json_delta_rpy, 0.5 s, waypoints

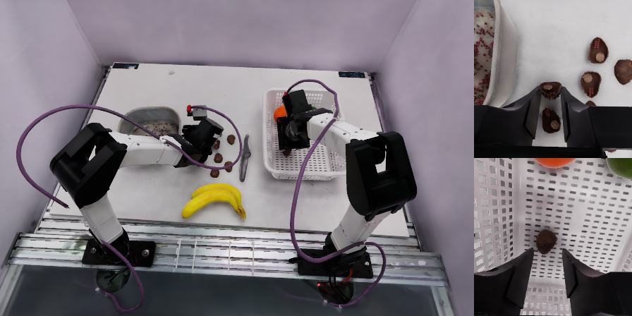R 358 -190 55, 48 5 -88, 13 -99 1, 42. L 359 118 43, 78 19 -60, 18 -98 -7, 30. Camera -164 -49 821, 52 3 -85, 5 -100 -1

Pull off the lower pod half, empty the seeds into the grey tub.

{"right": {"position": {"x": 3.6, "y": 2.1, "z": 2.4}, "rotation": {"roll": 0.8, "pitch": -1.6, "yaw": 0.4}, "grip": 0.51}, "left": {"position": {"x": 10.8, "y": -7.0, "z": -19.9}, "rotation": {"roll": -2.2, "pitch": -4.1, "yaw": 1.8}, "grip": 0.51}}
